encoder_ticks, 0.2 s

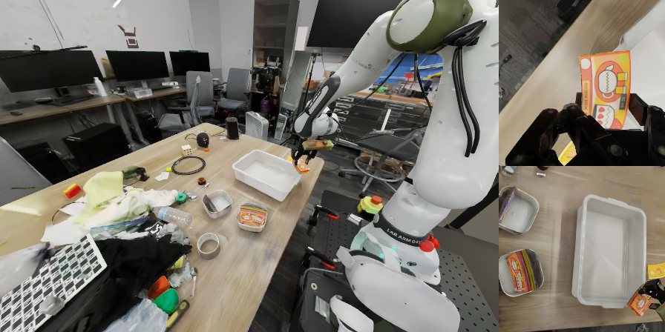R joints -20 17 -18 -140 10 156 5, 372 -310 131, 0 1 -100, 79 61 1, 57. Camera 276 507 657, 37 -72 -59, -87 -48 3
1816,2240,1842,459,2161,3818,2103,57

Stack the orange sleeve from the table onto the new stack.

1816,2240,1842,459,2161,3818,2103,74
